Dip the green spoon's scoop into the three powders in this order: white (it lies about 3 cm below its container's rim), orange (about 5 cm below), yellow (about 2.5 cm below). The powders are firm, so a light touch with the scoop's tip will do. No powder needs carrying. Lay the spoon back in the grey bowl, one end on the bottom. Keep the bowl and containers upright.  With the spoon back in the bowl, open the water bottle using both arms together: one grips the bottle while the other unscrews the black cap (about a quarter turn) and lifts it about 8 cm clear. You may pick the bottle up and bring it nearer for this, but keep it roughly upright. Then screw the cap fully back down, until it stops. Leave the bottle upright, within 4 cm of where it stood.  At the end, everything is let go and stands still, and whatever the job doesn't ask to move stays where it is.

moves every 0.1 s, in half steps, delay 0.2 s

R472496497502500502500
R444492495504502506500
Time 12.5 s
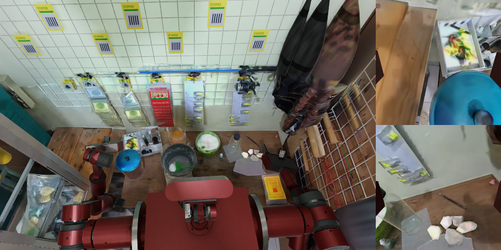C556 R604758384495535594594532493092e612780252 L391757393498580560600497508092e386772323

R406488489505504512500
R383484486507504514500
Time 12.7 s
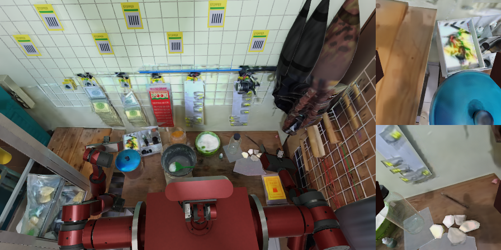C556 R599758383495534594594534493092e606780250 L391757393498580560600497508092e386772323

R373482486505502514500
R371484485501498512500
